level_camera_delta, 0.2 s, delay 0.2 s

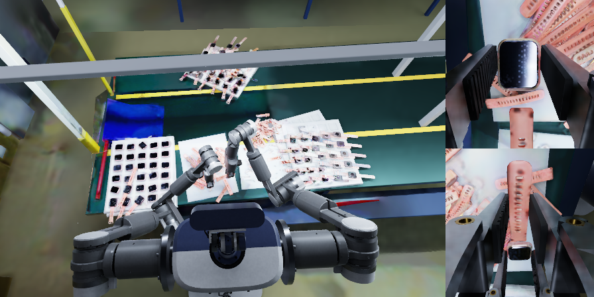R 22 1165 495, -6 100 -3, 20 -1 -98, 17. L -74 1215 473, -1 100 0, -21 0 98, 36. Camera 1314, 0 88 48, 100 0 0

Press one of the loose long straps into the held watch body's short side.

R493509498501500503483 L500500500500500500464
